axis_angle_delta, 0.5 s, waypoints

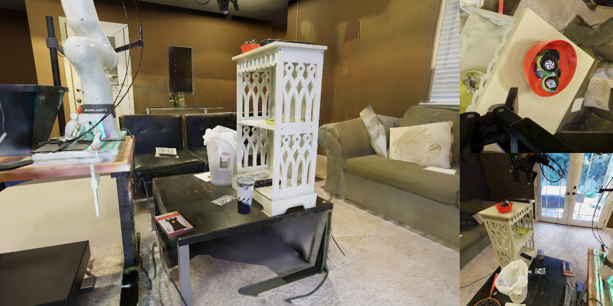R 615 66 914, 51 28 -81, 64 51 57, 83. Camera 184 -1166 517, 31 93 -21, 95 -32 0

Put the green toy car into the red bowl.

position: -1.2 -0.5 -0.3; rotation: -0.17 0.98 0.12 1.4; gripper: 8.4
